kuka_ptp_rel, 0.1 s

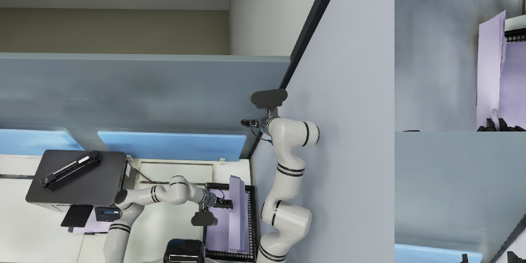R joints 123 57 -85 0 -144 -99 169, 520 -229 601, 61 8 -79, 15 -99 2, 62. L joints -80 -101 -70 -87 -79 76 -80, 276 -168 288, -1 -62 -78, 2 78 -62, 9. Camera 75 -43 1294, 49 2 -87, 3 -100 -1

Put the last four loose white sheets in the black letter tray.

L: PTP_REL {A1 -0.96, A2 -2.40, A3 1.01, A4 2.80, A5 1.47, A6 -1.90, A7 0.78}
L: GRIP(0.0)
